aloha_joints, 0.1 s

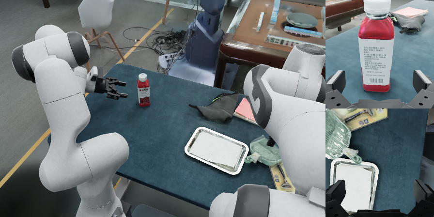R joints 1 -41 0 -153 0 112 44, 332 -243 323, 1 1 -100, -100 -3 -1, 85. L joints 50 36 -12 -113 -68 110 99, 555 438 112, 51 -78 -37, -83 -55 2, 85. Camera -332 -123 1012, 66 26 -71, 37 -93 0
[0.875, 0.633, -0.201, -1.967, -1.179, 1.914, 1.735, 1.00, 0.018, -0.712, -0.005, -2.666, 0.008, 1.959, 0.767, 1.00]

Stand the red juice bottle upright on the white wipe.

[0.882, 0.642, -0.205, -1.966, -1.220, 1.908, 1.766, 1.00, 0.018, -0.712, -0.005, -2.666, 0.008, 1.959, 0.767, 1.00]
